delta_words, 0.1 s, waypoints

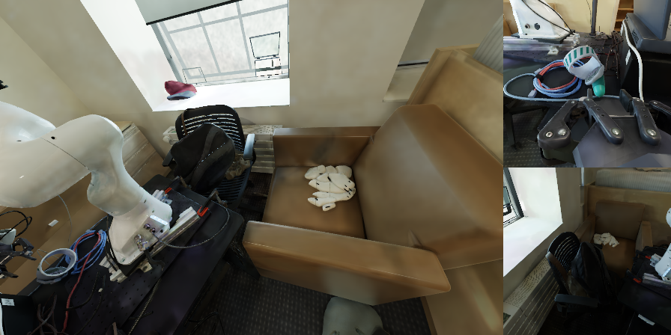R -920 498 136, 87 40 -27, -30 -1 -96, 52. Camera 543, -13 71 69, 98 18 0

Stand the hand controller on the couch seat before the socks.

R left 1 down 15 away 2 tipaway 0 close 1
